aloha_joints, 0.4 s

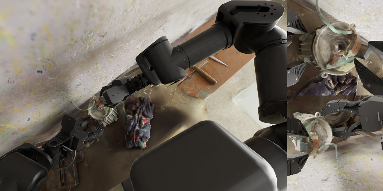R joints -88 -40 99 -126 -63 42 -1, 390 81 183, 25 61 -75, 95 0 31, 37. L joints -27 83 -47 -136 67 44 -1, 337 181 99, 32 -44 -84, -81 -59 0, 62. Camera 145 28 839, 26 -14 -95, -48 -88 0
[-0.463, 1.456, -0.822, -2.376, 1.164, 0.770, -0.021, 0.58, -1.531, -0.699, 1.736, -2.198, -1.099, 0.731, -0.014, 0.35]

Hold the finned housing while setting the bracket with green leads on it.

[-0.463, 1.456, -0.822, -2.376, 1.164, 0.770, -0.021, 0.79, -1.551, -0.710, 1.719, -2.223, -1.131, 0.753, -0.015, 0.36]
